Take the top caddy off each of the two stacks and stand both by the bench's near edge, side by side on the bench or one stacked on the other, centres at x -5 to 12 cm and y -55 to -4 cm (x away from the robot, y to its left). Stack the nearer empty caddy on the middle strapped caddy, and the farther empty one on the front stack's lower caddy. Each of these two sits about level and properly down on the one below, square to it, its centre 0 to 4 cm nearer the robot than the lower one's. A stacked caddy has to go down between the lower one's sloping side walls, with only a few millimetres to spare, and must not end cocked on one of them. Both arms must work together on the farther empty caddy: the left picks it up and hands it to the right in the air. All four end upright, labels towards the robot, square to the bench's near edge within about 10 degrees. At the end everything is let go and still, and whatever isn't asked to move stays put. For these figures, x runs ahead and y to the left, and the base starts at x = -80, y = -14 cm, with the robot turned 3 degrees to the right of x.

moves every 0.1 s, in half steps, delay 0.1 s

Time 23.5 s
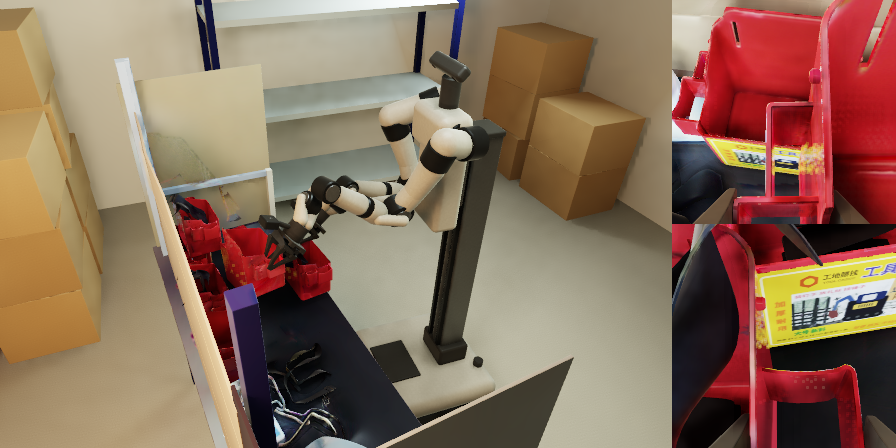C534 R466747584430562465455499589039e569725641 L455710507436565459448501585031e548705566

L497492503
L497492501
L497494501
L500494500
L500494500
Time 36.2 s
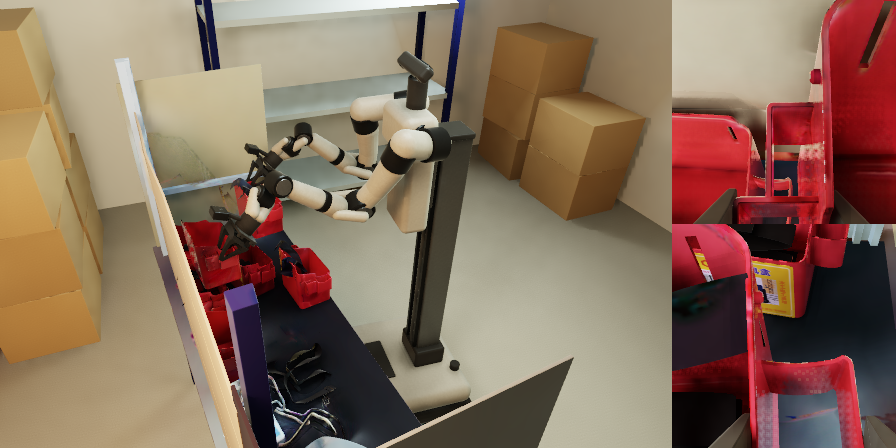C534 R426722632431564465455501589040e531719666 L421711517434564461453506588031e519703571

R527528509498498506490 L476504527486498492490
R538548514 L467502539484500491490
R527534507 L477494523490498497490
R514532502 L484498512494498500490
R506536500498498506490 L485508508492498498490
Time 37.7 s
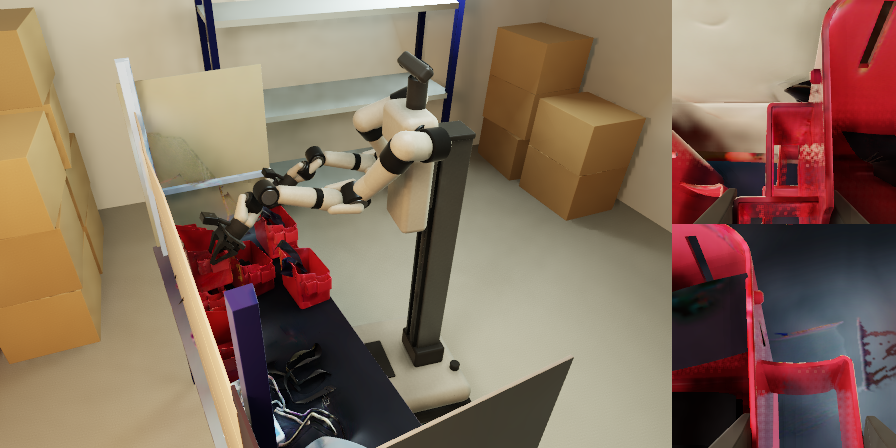C534 R436747638430563466456500590040e550718677 L412723527436564458453510587031e517700578

R495488497 L505514495508500502490
R496494499 L505512495506500502490
R498496499 L508514492506500502490
L509516490507500504490
L509516488508500502490
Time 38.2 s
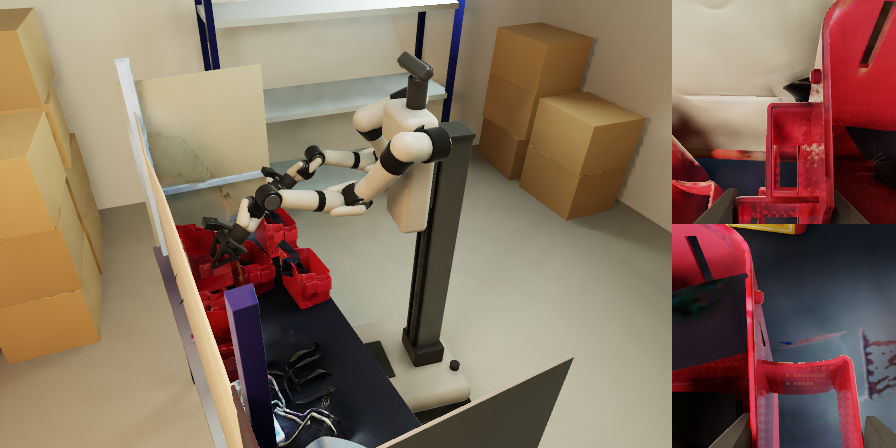C534 R436745638430562465455500589040e549717679 L412726526434564462453504588031e518701578

L509516488506498502490e509510484
Re494488515 L508512492e509508484
Re496490515 L506508491
L506506491
L508506492
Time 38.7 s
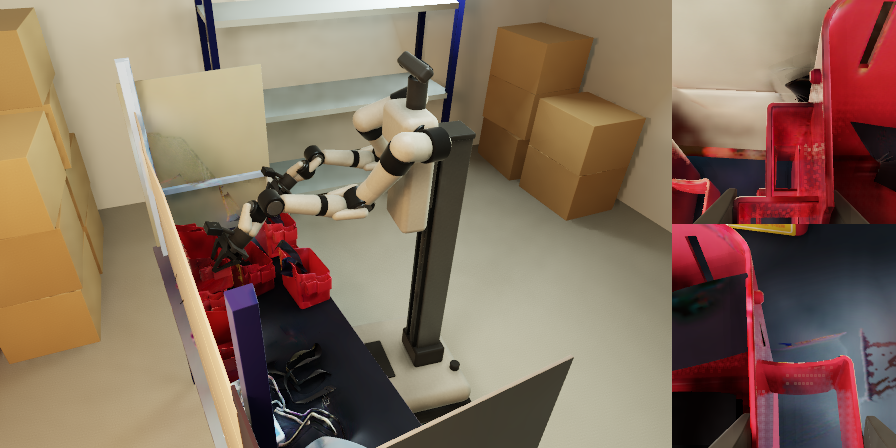C534 R436745638430562465455500589040e548716681 L413727525432564464453499588031e519703576

L508506494
L508506492
L506504493
L503502495
L503502495
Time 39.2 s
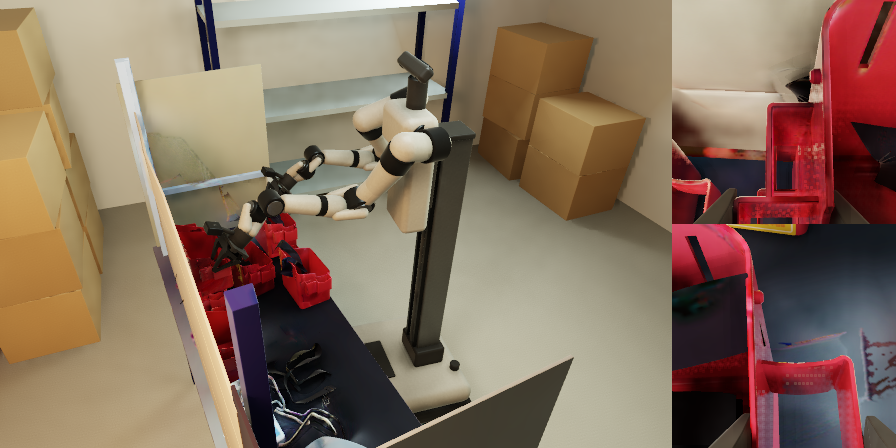C534 R436745638430562465455500589040e548716681 L413727525432564464453499588031e519703576

L503502497
L503502497
L503502497
R504516501500502500490 L502502499
R508532502501506498490
R511546505501506496490
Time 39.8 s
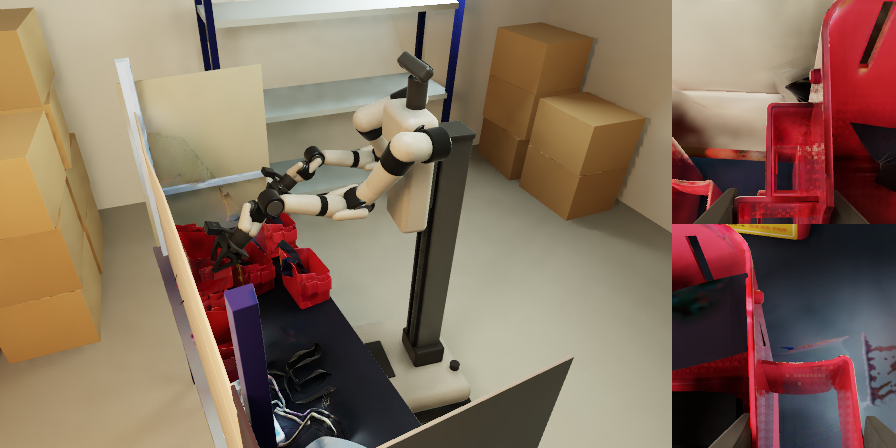C534 R436746637429562465456500590040e548716681 L413727524432564464453500588031e519703576

R511548507501506496490
R505534505
R501524502
R503516503500500500525e500494506 L502500499500500500528
R507516504501500496525e500494506 L502500499500500500528
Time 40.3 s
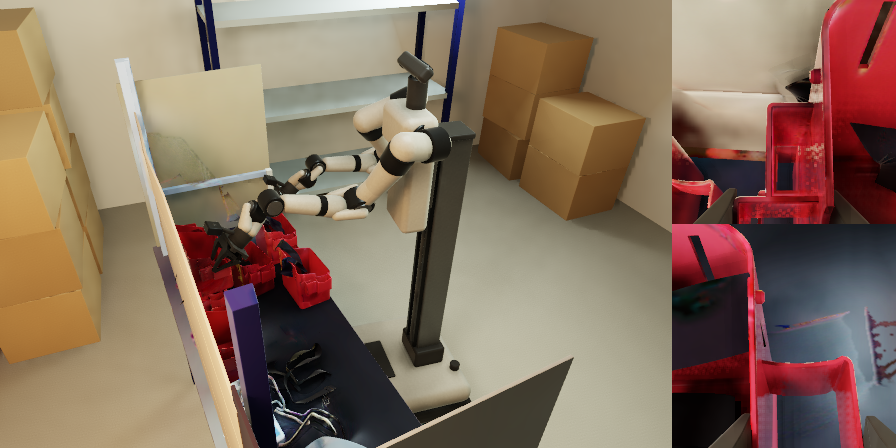C534 R436753638428561467458500591040e550717680 L413727524432564463452500588032e519703576

R507514504501500496522 L500500500502502501524
R506510502501500496505 L495502511506504502506
R508512502 L494502513506504502500
R508510502 L494502513506504502500
R506508502 L494502513506504502500
R507490506500500500500 L502480517503504505500
R510470509499500504500 L509460521502504509500
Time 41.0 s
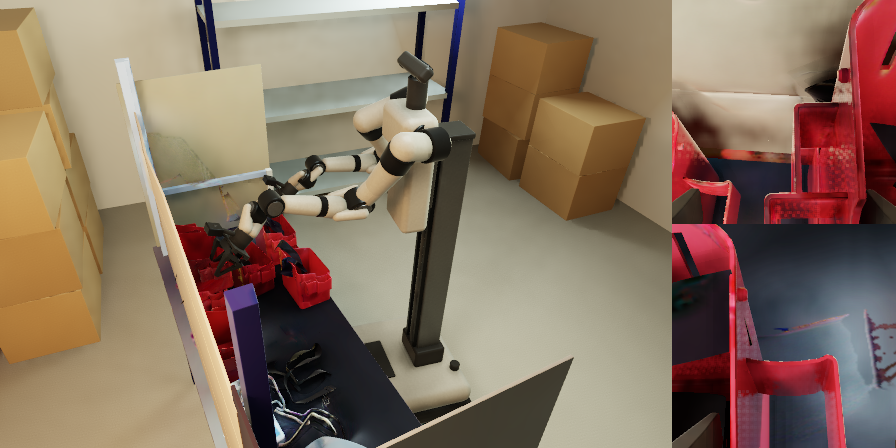C534 R436754638428561467458500591063e550716681 L415727522433563461451502587057e520704575

R511446513496500507500 L524446504499504510500
R507426512495500511500 L533438484499506512500
R506440508496500507500 L535460462499506510500
R508462502497498503500 L533488453503506505500
R505472503497500503500e504488516 L531502452503508503500
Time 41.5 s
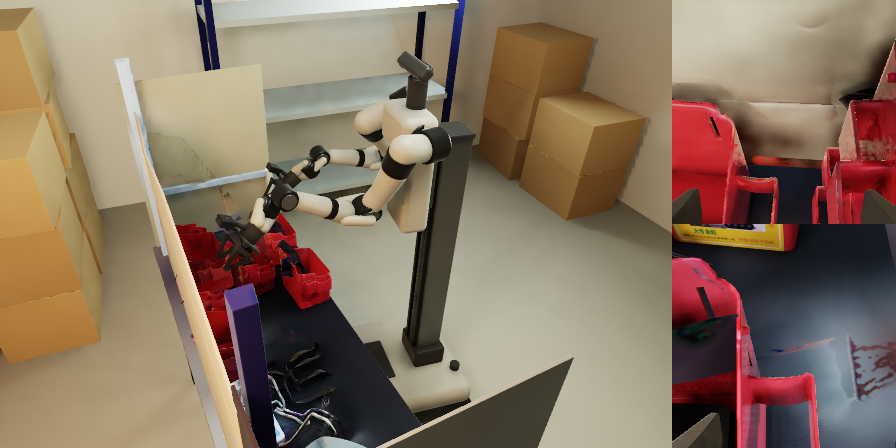C534 R438743640425557466458500591063e554716682 L423719517430559460452502588058e526709572

R503478503e502488517 L530494450503508505500
R499486502 L527492453503508505500
R498488501 L525492453503508505500
R498488501 L525490455503508505500
R498488501 L526490455503508503500
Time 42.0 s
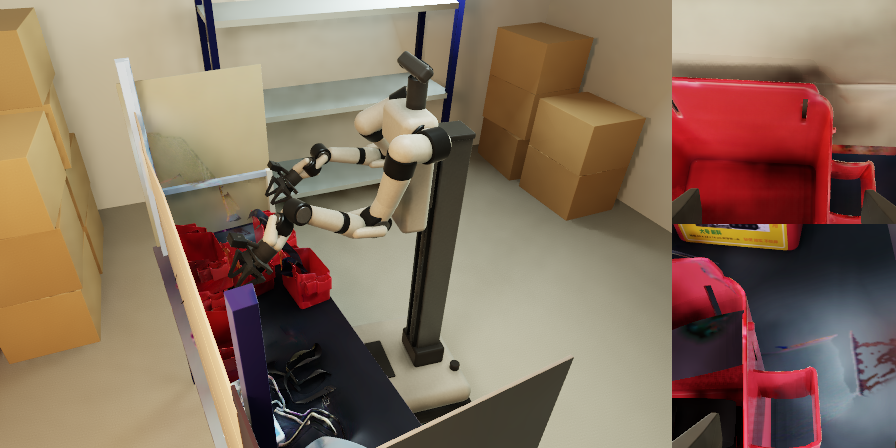C534 R439741641426557465458502591063e554715684 L433722500430560461454503589058e532713562

R496488501 L525490455503508505500
R498492501 L523492454505508505500
R498494499e495492511 L523492454503508505500
R498494499e495490511 L520492456503508505500
L508510461503510505500
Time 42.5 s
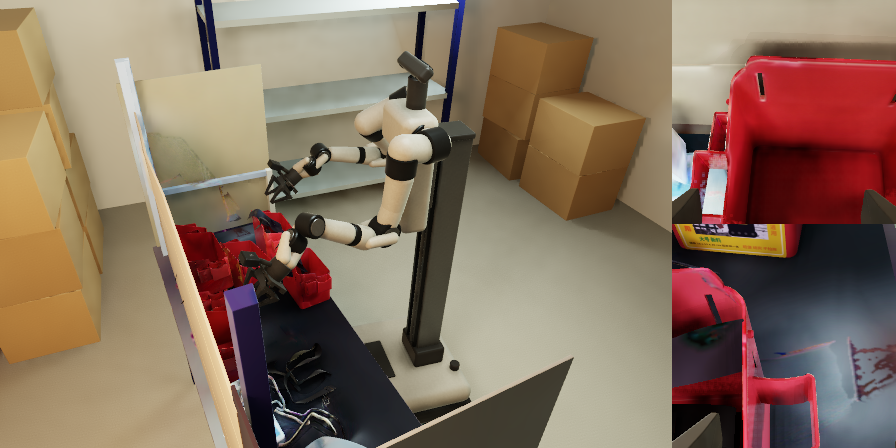C534 R439740641425556465458501591063e554714685 L444724485430561463455502589058e538715553

L502530461503508503500
L498536468506508502500
L489534480506508502500
L477526492503508503500
L473518501505506505500
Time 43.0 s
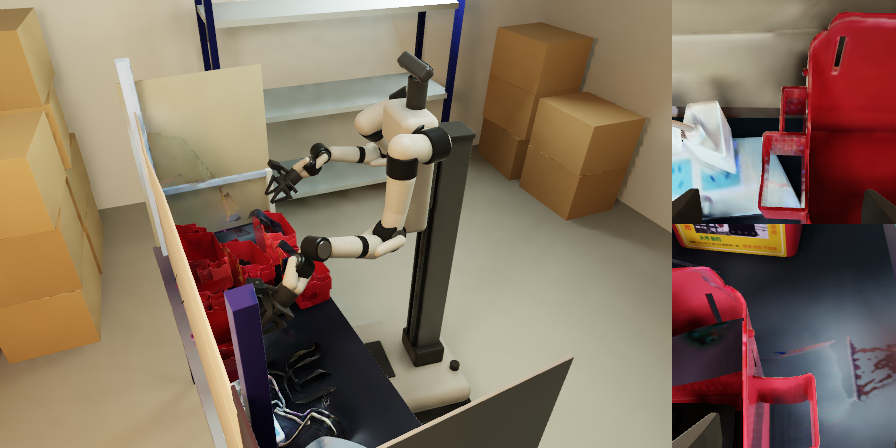C534 R439740641425556465458501591063e554714685 L448736473432564465456503590058e541714548

L475512502505506505500
L477506500503504505500
L477496508503506505500
L479492509503504505500
L478492506503504505500
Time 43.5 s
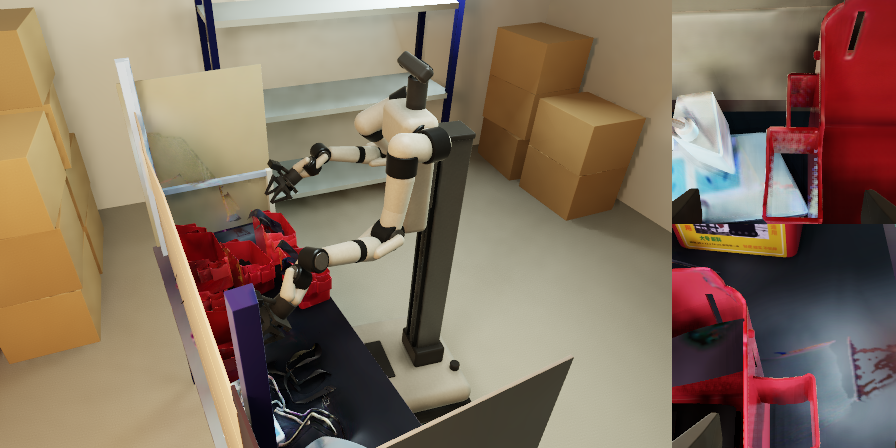C534 R439740641425556465458501591063e554714686 L447742471432565466457503590058e539713547

L480496507505504505500
L480494507502504507500
L478494506502504507500
L478496506503504505500
Re497492510 L480490507503504505500e498492491
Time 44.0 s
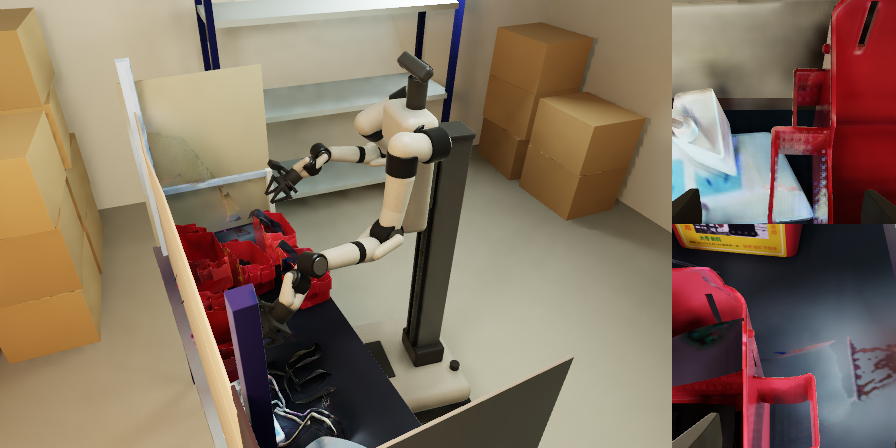C534 R439740641425556465458501591063e554714686 L446746470433566466457503590058e539713546

Re497492510 L481482509502504507500
L483480510502504507500
L479482515503506505500
L479484515503506505500
L479482515502504507500
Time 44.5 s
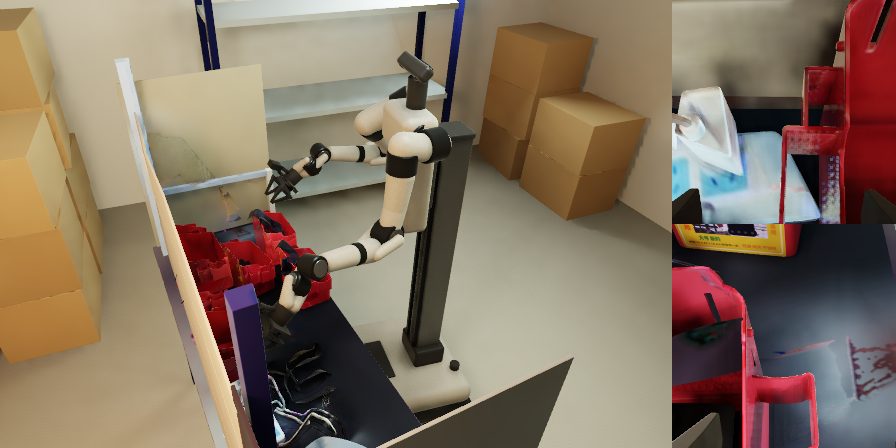C534 R439740641425556465458501591063e553713687 L446746468432565466457502590058e539712545

L484486512503504505500
L490490508
L492492506
L495496503
hold
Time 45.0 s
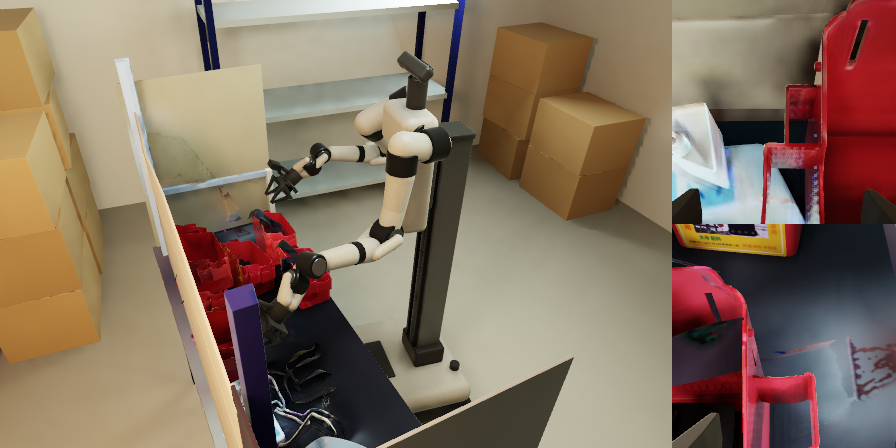C534 R439740641425556465458501591063e553713687 L444744470431564467458501591058e538712545

hold
L490512497
L480524497
L475532493
L475530491
L477524492
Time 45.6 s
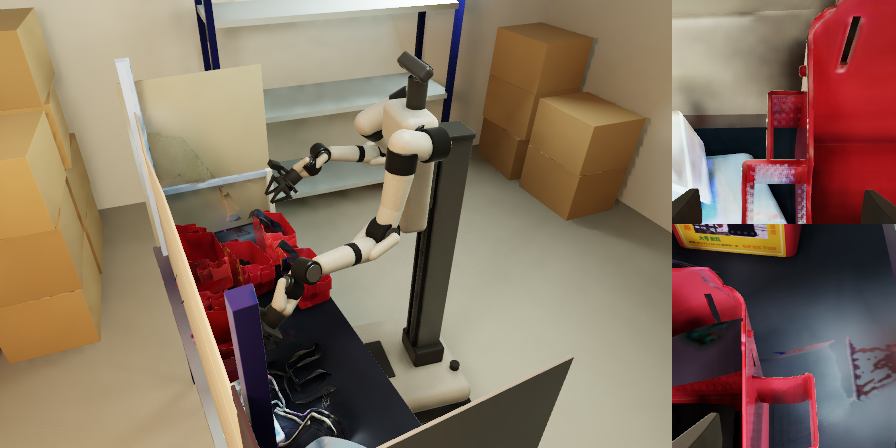C534 R439740641425556465458501591063e553713687 L440749470430565469460500592058e535710544

L484520490
L490518489
L494518492
L496516493
L498514493
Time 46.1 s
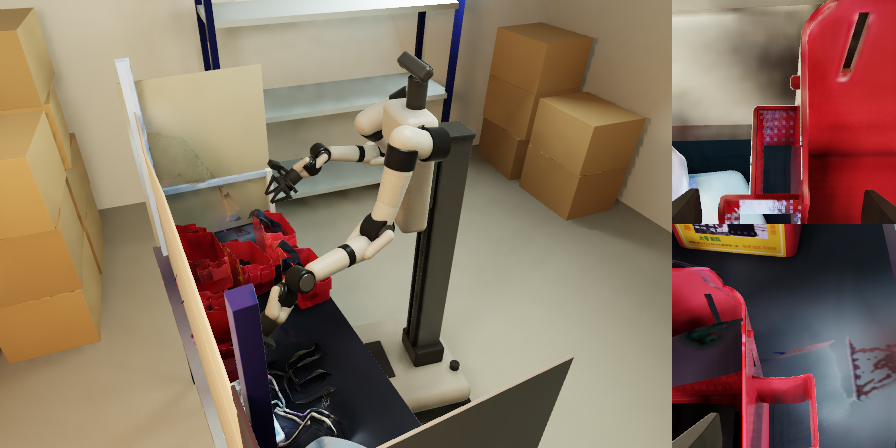C534 R439740641425556465458501591063e553713687 L436755469430565469460500592058e531706543

L500508494498498499460
L502502492498498499460
L504498493498498499460
L505500495500498500470
L505500495500498500470
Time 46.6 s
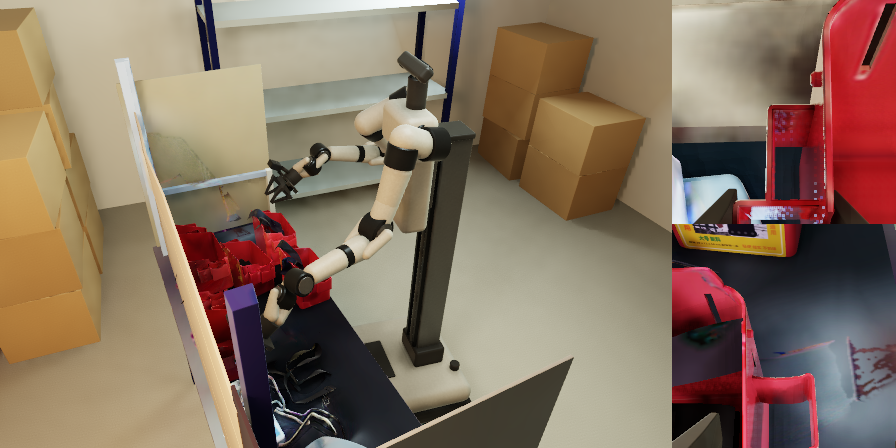C534 R439740641425556465458501591063e553713687 L435756469430564469460500592031e530705542

L505500495500498500470
L516480496
L525458498
L532442504
L535438507
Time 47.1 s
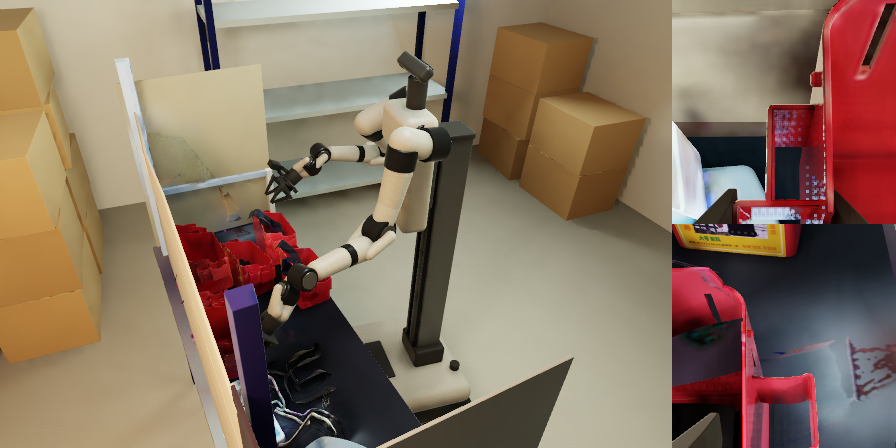C534 R439740641425556465458501591063e553713687 L439751468430564468458500591031e533708543

L529454506
L530458512
L538450521
L542442522
L527462514
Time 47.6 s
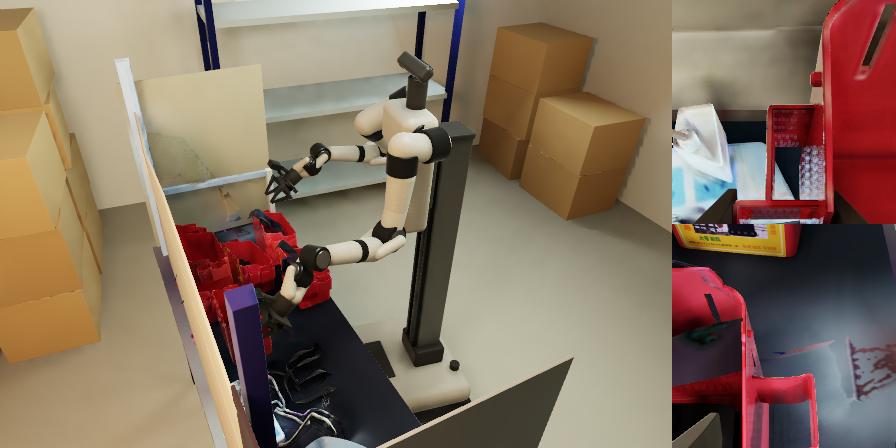C534 R439740641425556465458501591063e553713687 L448737471430564468458499591031e541713545

R493488496 L525464515498504499490
R488476491 L534454521
R483468487499500502500 L542440522
R491478487 L527458514
R480456476497498503500 L536448522
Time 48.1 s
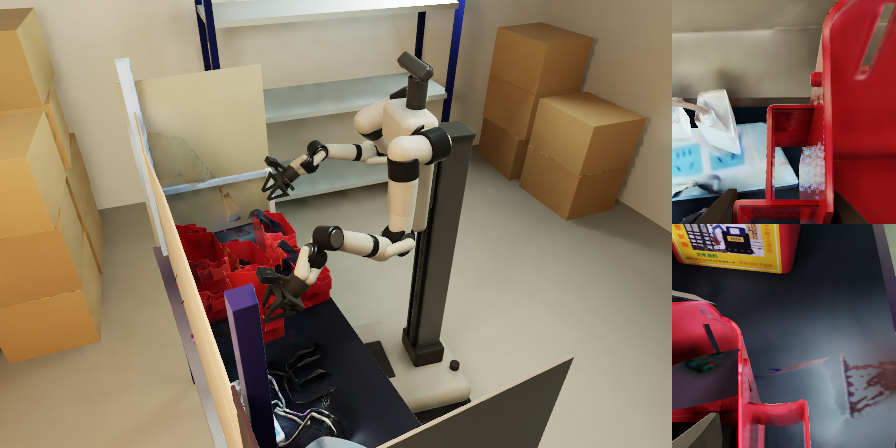C534 R436736640424555466459500591063e549713686 L456725475430564468459500591031e547716544

R464430464497498503500 L550428536501504498490
R460416454498500508500 L534428552
R467424454498500508500e447514459 L509448558
R477440455e453516452 L498468568
R484462475 L502482540
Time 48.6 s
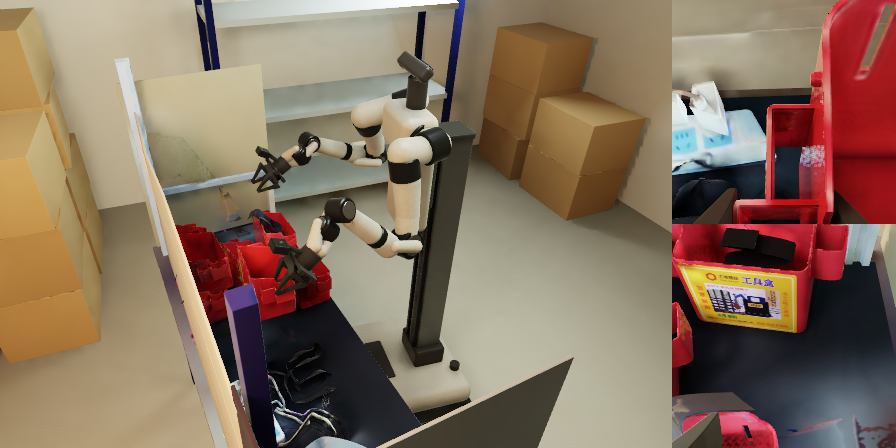C534 R429722631423553465458500591063e538714681 L463712486429564470461501592031e552716542

R488460468 L490488537
R492464459499502502500 L480496551
R490454444e469504440 L470494573
R490462468e480506445 L484492545
R494464459498502501500 L485492541
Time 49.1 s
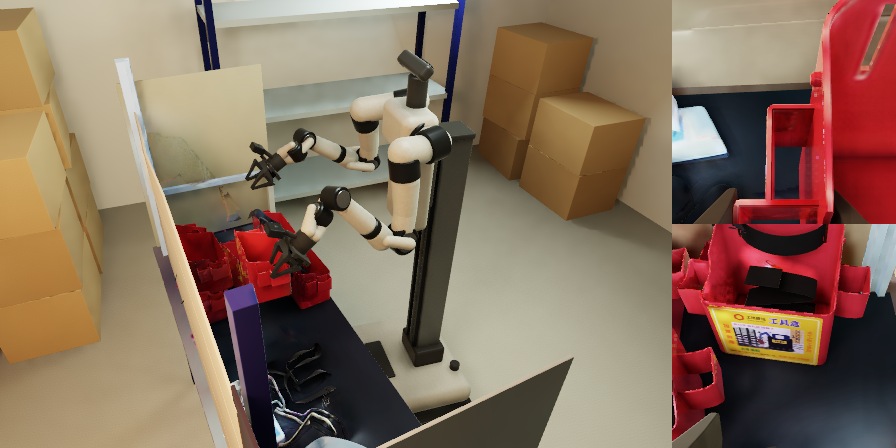C534 R426713622422551465459500591063e530716671 L458711500429564470462501592031e549717548

R498464448 L479494556e492498508
R496456439e463508428 L467492576e485498510
R493464465e477510440 L480494544
R497472458498500501500 L480496542
R497470449 L474496559
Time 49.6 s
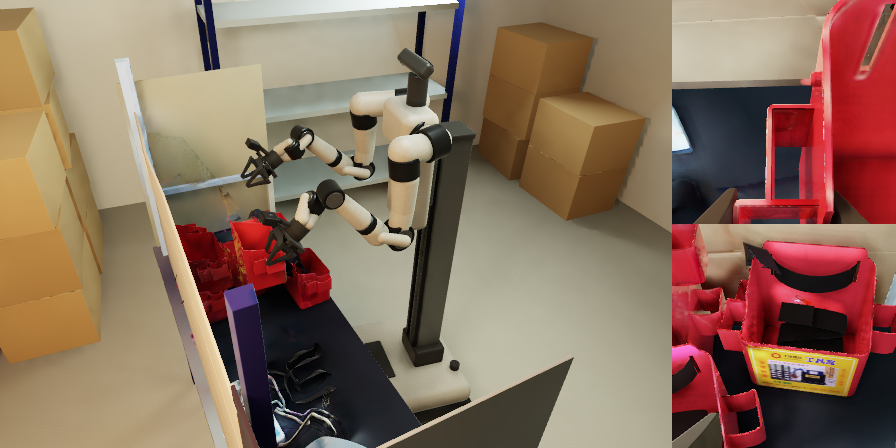C534 R425706610421550465460500592063e525716658 L454710512430565469460501592031e547716553

R496462437499502502500 L466496572
R495470464e483502440 L481500540
R503480459e492504436 L481500540
R510482447 L476498551
R516480434 L468500572
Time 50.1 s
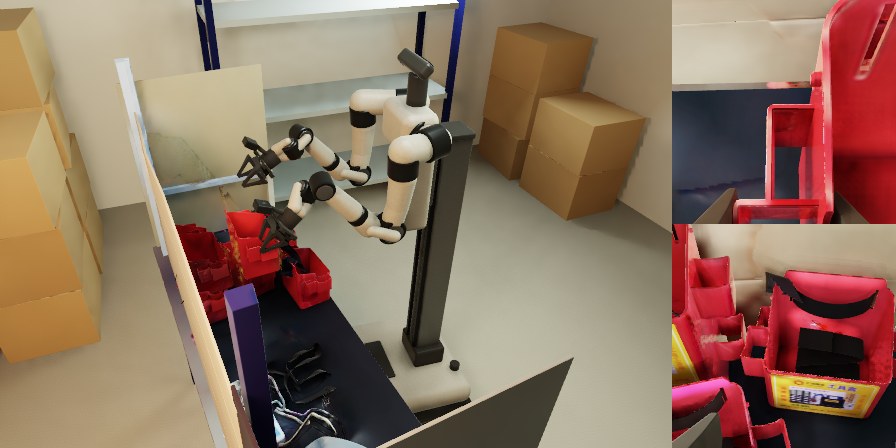C534 R425699598420549467461498592063e521716646 L448709525430564469461501592031e542716561

R504486470 L484500537
R510494472501502498500e504502455 L491500518e489500534
R517502469e513504452 L491500516e489500534
R525504453497498495500 L487500534504504501490
R517508474 L489502524
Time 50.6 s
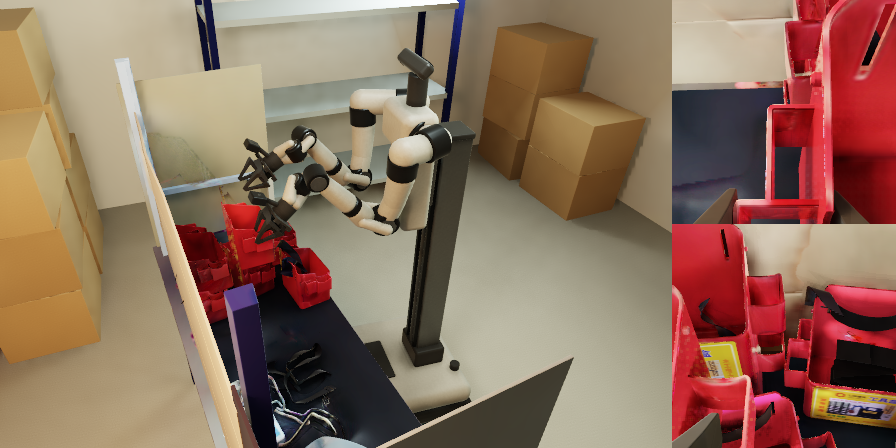C534 R428695587419549467461498592063e521715635 L444709535430564469460501592031e539715570

R513508481 L494502513
R510506484 L495500509
R509508488 Le497502518
R509506490e517504469 Le497502518
R507506489e518504465 L498502508
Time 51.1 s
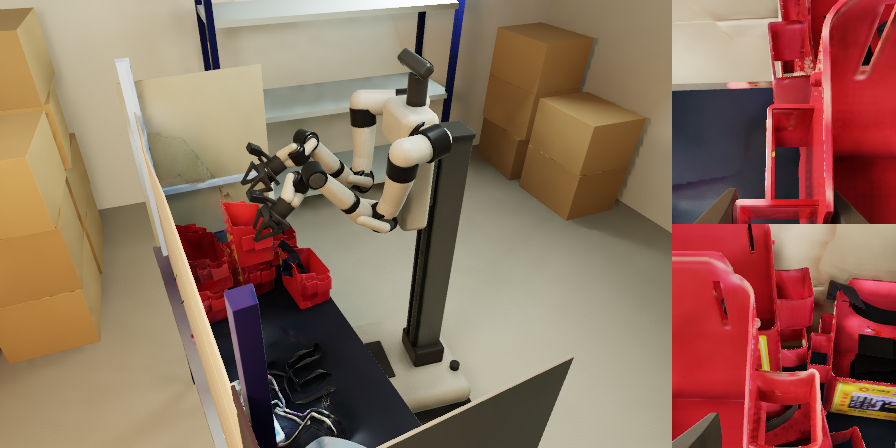C534 R431696583420550468461498592063e522715631 L443709536430565469461502592031e538715572

R510506484 L498500506
R510506486
R508508492
R504506501
R501504504
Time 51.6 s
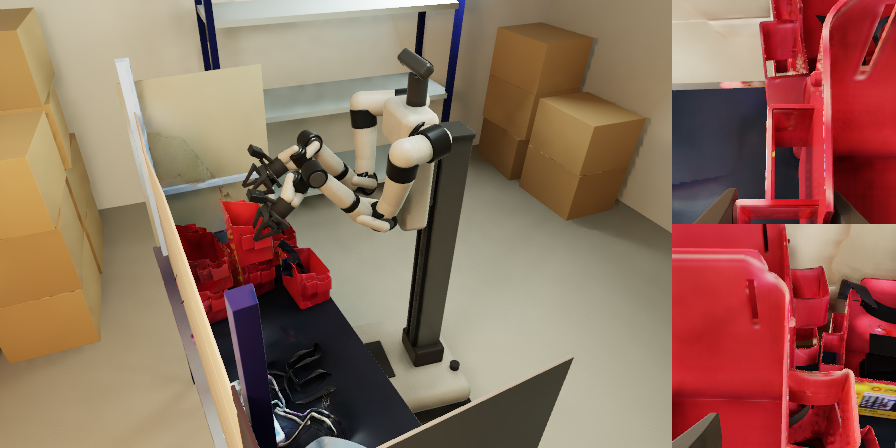C534 R432696579420550467461499592063e525715627 L442709537430565470461501592031e538714573

R501504504
R501504504
R501504504
hold
hold
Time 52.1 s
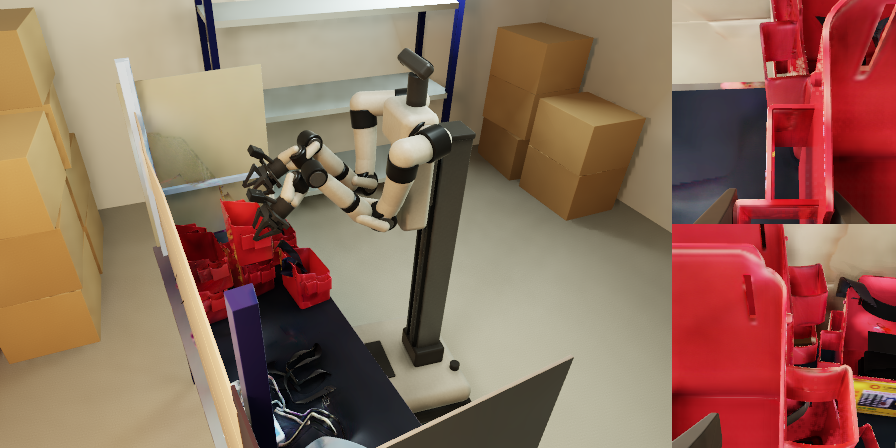C534 R432697580420550467461499592063e525715627 L442709537430565470461501592031e538714573

hold
R488516499503500490500
R476530496505500483500
R469536494505498483500
R470530488504496485500
R478528490503496490500
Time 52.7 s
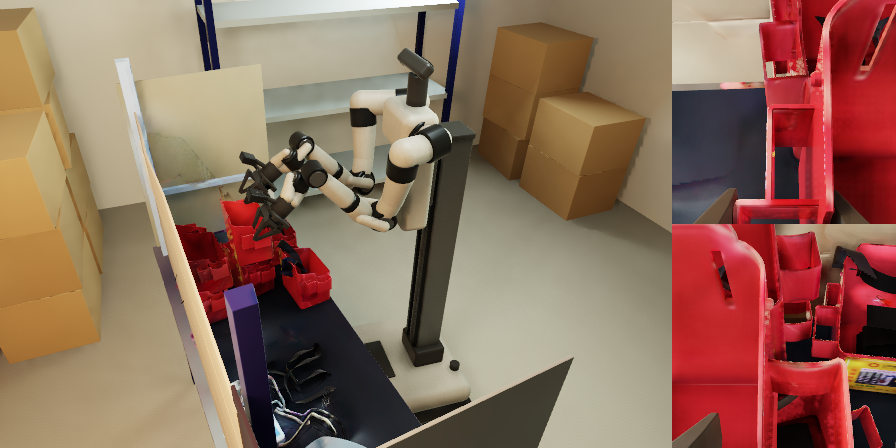C534 R428703580426560470462499593063e522713624 L442709537430565470461501592031e538714573

R487520488
R492518490e507502488
R491520494e510502486
R496514493499498498460
R498504491498498499460
